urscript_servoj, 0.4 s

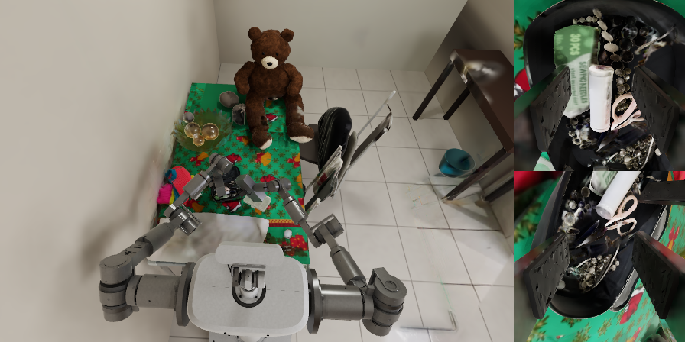R joints 153 -103 -128 -34 53 56 -128, 633 117 59, 34 61 -71, 33 63 70, 45. L joints -137 -102 128 -53 -20 97 -147, 621 212 42, -1 0 -100, 94 34 -1, 44. Camera -150 -16 1395, 57 2 -82, 5 -100 2
servoj([2.6683, -1.7942, -2.2300, -0.5869, 0.9276, 0.9689, -2.2312]) # right
rq_move(134) # right
servoj([-2.3853, -1.7722, 2.2276, -0.9244, -0.3453, 1.6964, -2.5590]) # left
rq_move(135) # left

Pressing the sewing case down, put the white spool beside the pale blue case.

servoj([2.6680, -1.7963, -2.2346, -0.5886, 0.9203, 0.9773, -2.2252]) # right
servoj([-2.3754, -1.7709, 2.2315, -0.9299, -0.3413, 1.6866, -2.5599]) # left
rq_move(163) # left
